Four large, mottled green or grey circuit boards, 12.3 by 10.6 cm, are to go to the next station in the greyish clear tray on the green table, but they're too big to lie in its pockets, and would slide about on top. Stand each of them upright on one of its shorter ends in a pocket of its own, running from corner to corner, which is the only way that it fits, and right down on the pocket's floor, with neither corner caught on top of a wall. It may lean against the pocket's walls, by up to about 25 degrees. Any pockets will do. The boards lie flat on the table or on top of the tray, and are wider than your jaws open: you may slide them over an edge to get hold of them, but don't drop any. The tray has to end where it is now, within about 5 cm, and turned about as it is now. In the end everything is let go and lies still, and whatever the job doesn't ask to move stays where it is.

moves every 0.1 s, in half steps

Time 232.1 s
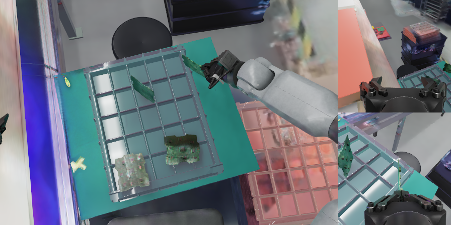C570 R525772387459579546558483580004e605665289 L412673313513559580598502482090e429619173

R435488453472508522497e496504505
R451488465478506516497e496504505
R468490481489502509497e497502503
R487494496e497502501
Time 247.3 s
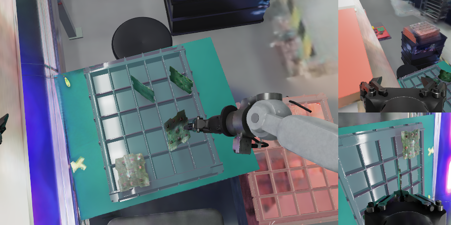C570 R515759330444581520417446486004e603635266 L412673313513559580598502482090e429619173

R516534503521476475497e476492515
R515536507528468473497e468492519
R507534511532462473497e466492520
R501532509532460473497e463492522
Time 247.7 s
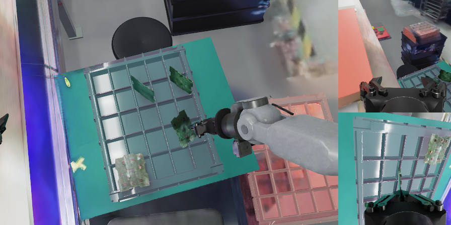C570 R518766334455586526416469456004e598634270 L412673313513559580598502482090e429619173

R491526508532458475497e461492523
R484522503530458478497e461494521
R477518499527458482497e465494518
R477514494521464486497e470496515
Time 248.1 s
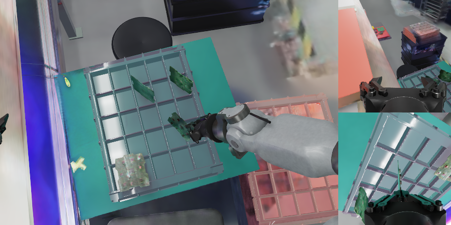C570 R516769336459585532428492431004e591633273 L412673313513559580598502482090e429619173

R478508495516472490497e475498511
R487506494508484494497e485498508
R493504496503494499497e492500504
R497502497
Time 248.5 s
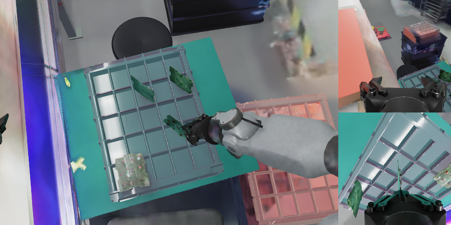C570 R513770336459585534438501422004e588632274 L412673313513559580598502482090e429619173

hold
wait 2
R499506497
R499510497
R501512498
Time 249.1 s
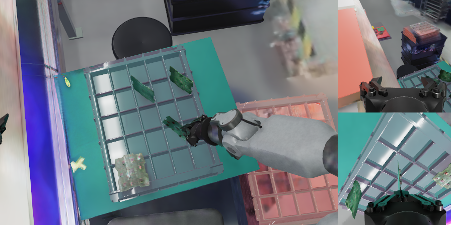C570 R513771335458585533438500421004e588633275 L412673313513559580598502482090e429619173

R502510501
R502510501
R502510501
R502510501
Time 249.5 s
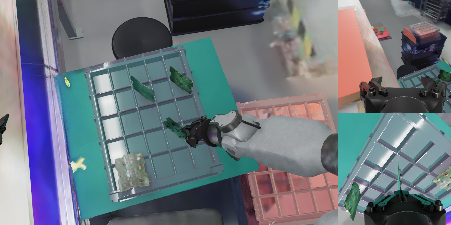C570 R513773335458585533438500421004e588634277 L412673313513559580598502482090e429619173

R502510501
R504510499
R507508498
R508508496
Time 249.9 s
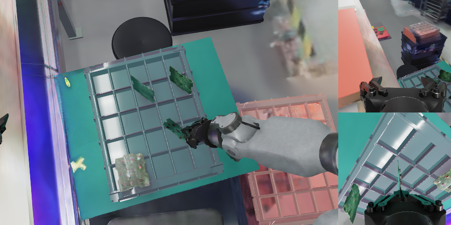C570 R513775334458585533438500421004e587634277 L412673313513559580598502482090e429619173

R506506496
R506506494
R506506496
R508506501499500497497
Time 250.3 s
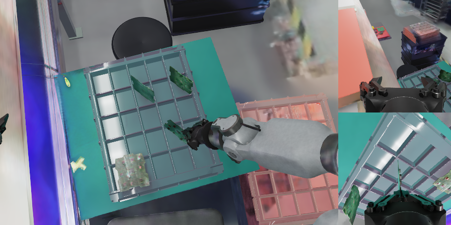C570 R514775334458585533438500421004e588635278 L412673313513559580598502482090e429619173

R509508503
R507510504496500494497
R501510504494500492497
R496508505492500491497
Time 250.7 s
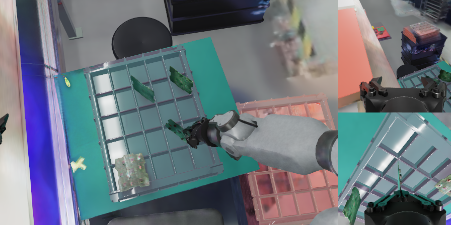C570 R514776335461587531439501421004e585634279 L412673313513559580598502482090e429619173

R497508503492500491497
R497508503494500492497
R497510503494500492497
R497510503494500492497
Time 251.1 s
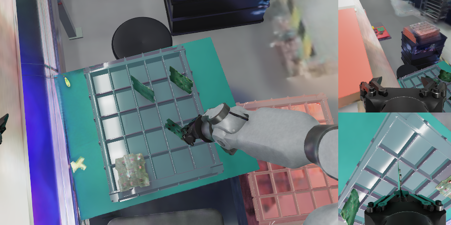C570 R513777335466590527439501421004e580634280 L412673313513559580598502482090e429619173

R497508501496500494497
R497508501496502494497
R497510503494502494497
R497512503494500492497e499514515
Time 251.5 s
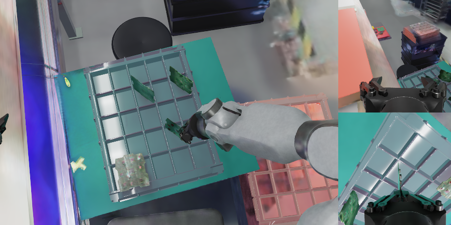C570 R512778336470592524438501421004e577634282 L412673313513559580598502482090e429619173

R497510501496500492497e506518515
R497510501496500494497
R499508502
R500510500
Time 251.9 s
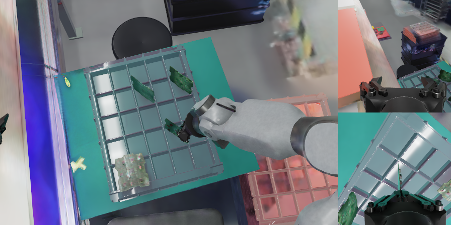C570 R512780336473594522439501421004e577636284 L412673313513559580598502482090e429619173

R500512500
R500510500e516516509
R500508500e520518509
R500508500
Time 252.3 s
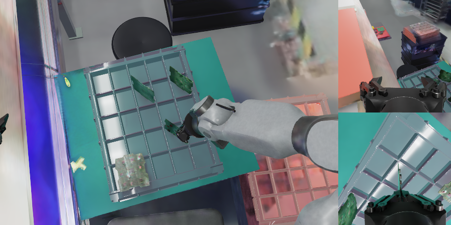C570 R512781337473594522439501421004e579638285 L412673313513559580598502482090e429619173

R502508501
R502508501
R502506501
R503506499
R503506499
R503506499
R503506499
R503506499
R503506499
R503506499
R503504499498500499514
R503502499498500499514
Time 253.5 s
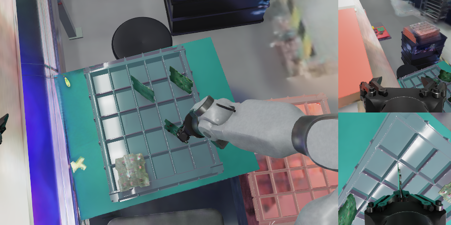C570 R512782336473594522439501421009e579639285 L412673313513559580598502482090e429619173

R505488497500502500516
R508474496500502500508
R518444489
R524420485
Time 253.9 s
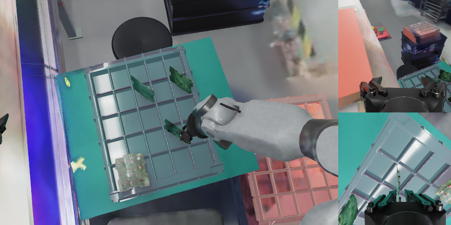C570 R514776334474594521439500421021e581636282 L412673313513559580598502482090e429619173

R514442496
R503476503
hold
hold
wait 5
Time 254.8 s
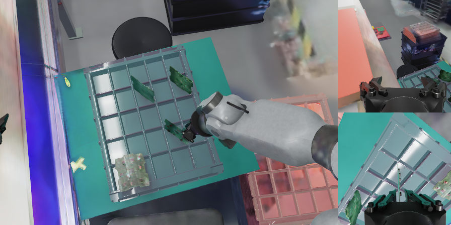C570 R515770334473594522438501421021e584632276 L412673313513559580598502482090e429619173

R473470474493514502479
R445442450484528503479
R453452470493514502488
R484482497
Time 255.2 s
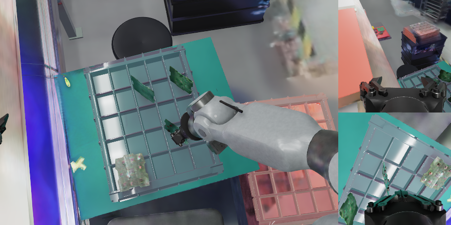C570 R508763327474595518429494430000e581628273 L412673313513559580598502482090e429619173

hold
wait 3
R492504499499502502500e500504506
R472518497497508508500e501518523
R446534493493516515500e500536544
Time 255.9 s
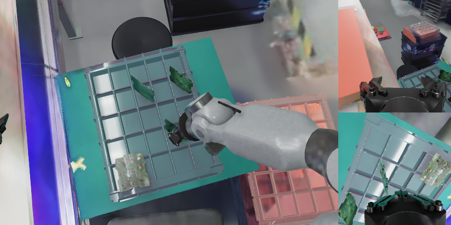C570 R505765327472594519426491433000e580630276 L412673313513559580598502482090e429619173

R430552483486526516500e498556563
R425564477482534517500e499572573
R429574466476540515500e500586576
R444582452471544511500e501594574
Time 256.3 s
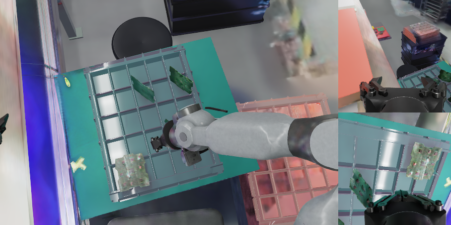C570 R491778323467593516412476458000e580644289 L412673313513559580598502482090e429619173

R457584439466546506500e501598566
R473580430464544501500e503596556
R483566429467538498500e503586543
R491550438472528495500e503568530
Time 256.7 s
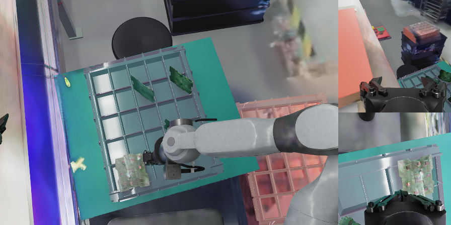C570 R487792309471596504404471493000e580660299 L412673313513559580598502482090e429619173

R492530460482516498500e503544518
R494512485493506502500e502518507
hold
hold
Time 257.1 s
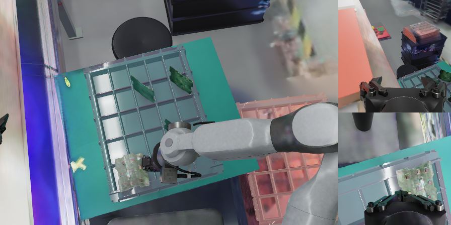C570 R486795305471596500404471499000e580665301 L412673313513559580598502482090e429619173

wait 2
R499512502
R499524502
R502532501
R502520501
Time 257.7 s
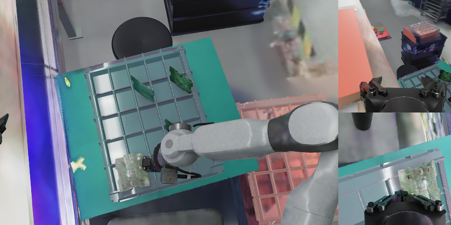C570 R486799306471596500404471499000e580667302 L412673313513559580598502482090e429619173

R496508501
R489502503
R481500500
R475500500
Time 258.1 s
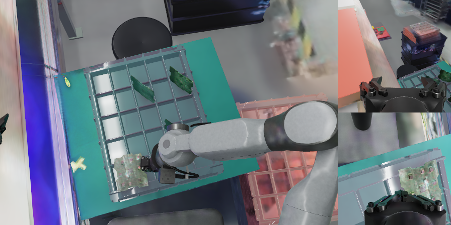C570 R485800306471596500404471499000e578668303 L412673313513559580598502482090e429619173

R470500501
R470500501
R473498499
R488488498
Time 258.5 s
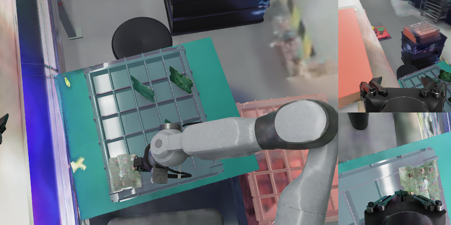C570 R480799306471596500404471499000e575669303 L412673313513559580598502482090e429619173

R501480498e516502497
R504470495499500516518e563510487
R501466490499500534518
R513474485498502537533
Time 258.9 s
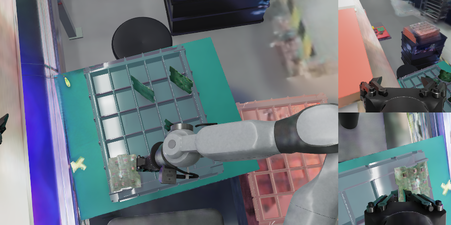C570 R479794306460592500408460498014e584670301 L412673313513559580598502482090e429619173

R516482484498502539523
R516488484498502539525
R518490485496504537514
R514498490496504520508
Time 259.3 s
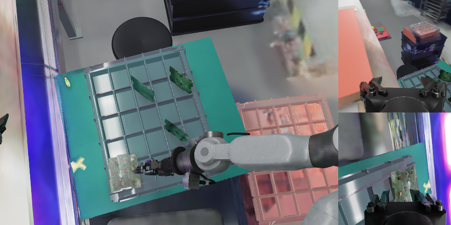C570 R481790303435576500424435499046e604678294 L412673313513559580598502482090e429619173

R510504495496502505500
hold
hold
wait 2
R497502501502502501500
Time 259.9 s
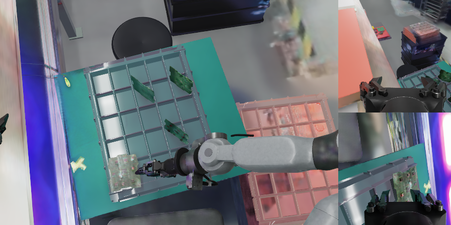C570 R481791302434575500425434499047e606679293 L412673313513559580598502482090e429619173

R495506503
R493508496500502500500
R492508499500504500500
R490506499
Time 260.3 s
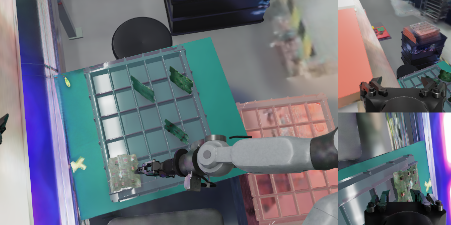C570 R480792302434575501425434501047e605680294 L412673313513559580598502482090e429619173

R491506497500504500500
R492506499
R491506495498502499500
R492506499498504499500
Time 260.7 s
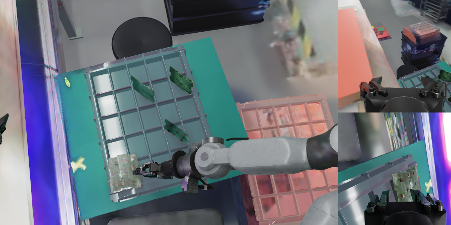C570 R479793302434575502425434503047e603682295 L412673313513559580598502482090e429619173

R493508502
R493508502500504500500
R491508501
R492508499500504500500
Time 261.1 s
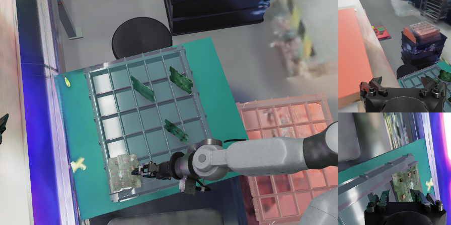C570 R478795302434575504425434505047e602683296 L412673313513559580598502482090e429619173

R493508502
R494504500
R491504501
R491504503
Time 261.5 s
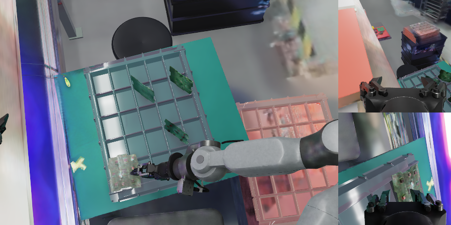C570 R477796302434575504425434505047e601684297 L412673313513559580598502482090e429619173

R491506501
R491504503
R491504503
R491504503
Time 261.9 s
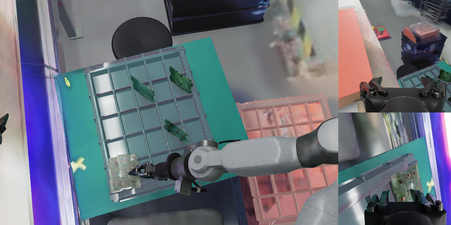C570 R475797302434575504425434505047e599685298 L412673313513559580598502482090e429619173

R491506503
R489506503
R489506503
R489506501
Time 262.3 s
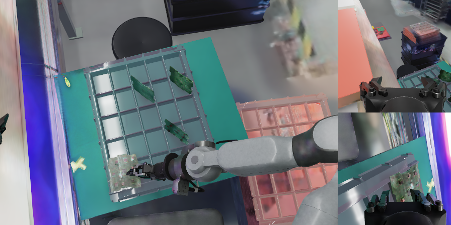C570 R473799302434575504425434505047e598686299 L412673313513559580598502482090e429619173

R491504501
R493502502
R497500503
hold
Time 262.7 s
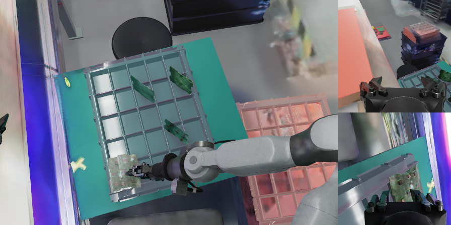C570 R473799303434575504425434505047e597686299 L412673313513559580598502482090e429619173

hold
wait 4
R506494500500502500470
R515490499500502500470
R513480498500500500475
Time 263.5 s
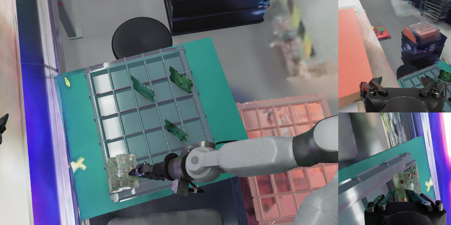C570 R473797303433574505426433506024e598685299 L412673313513559580598502482090e429619173

R508476501500500500488
R504476499501500498487
R501474498501500498490
R496474499501500498491
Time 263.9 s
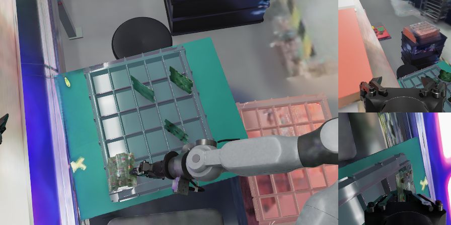C570 R473791303433574505426433506015e600682297 L412673313513559580598502482090e429619173

R494474500501500498492
R491474501501500498493
R489474501500500500494
R485476501500500500489
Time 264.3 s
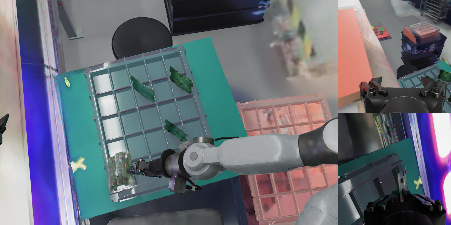C570 R470786303433574505426433506008e599679297 L412673313513559580598502482090e429619173

R485478501501500498491
R483480501501498498493
R483482501501498498494
R491466501
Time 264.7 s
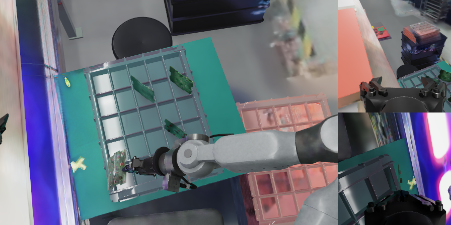C570 R467781303434575505426434506004e597677298 L412673313513559580598502482090e429619173

R498448499
R497458501
R499482502
hold
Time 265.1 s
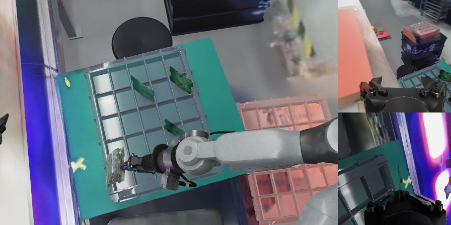C570 R466776303434575505425434506004e598674297 L412673313513559580598502482090e429619173

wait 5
R497500491495502503497e504506499
R485498470481504513497e508522501
R466490444466510527497e516542501
R456480435450518536497e523562499
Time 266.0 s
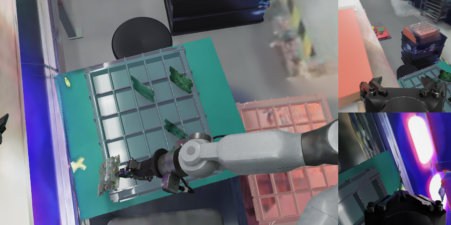C570 R461773295424565496436427522004e600680296 L412673313513559580598502482090e429619173

R452466434437526544497e531578495
R458452463429536550497e535588489
R473450499426548553497e540592480
R497460547424560551497e541592471
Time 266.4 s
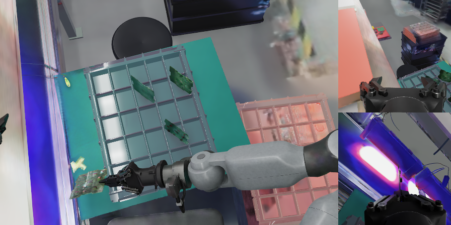C570 R452760292404529498479434572004e607696293 L412673313513559580598502482090e429619173

R529486579424566545497e542588463
R560518606429572538497e542582457
R588552611434574529497e538572454
R605580598441570519497e533560456
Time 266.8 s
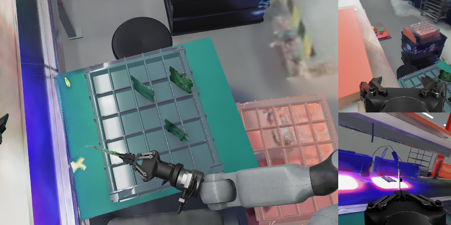C570 R465763314409512540537479591004e615710286 L412673313513559580598502482090e429619173

R606588575452560512497e528546461
R589578548464544507497e521534469
R556552523478526503497e513520479
R523522508492512499497e505510491
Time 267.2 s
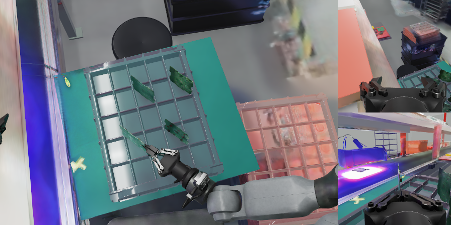C570 R480776324422519560561500579004e619716280 L412673313513559580598502482090e429619173

R504504501
hold
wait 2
R501504498
R501508498
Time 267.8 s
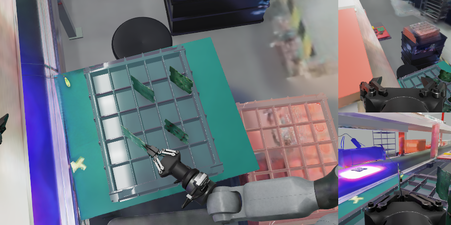C570 R480776324423520560562500579004e619717280 L412673313513559580598502482090e429619173

R500510500
R502512501
R502512501
R503514499
